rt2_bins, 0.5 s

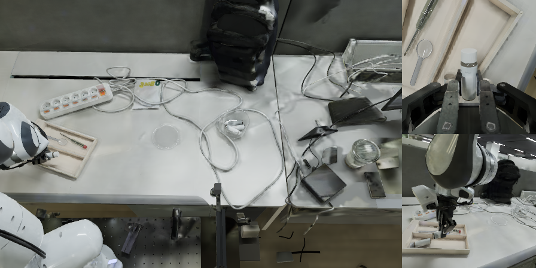R 388 236 81, -1 4 -100, -99 -16 0, 22. Camera -40 -352 1150, 44 -1 -90, 0 -100 1

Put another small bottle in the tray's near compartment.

0 128 129 110 128 128 128 220
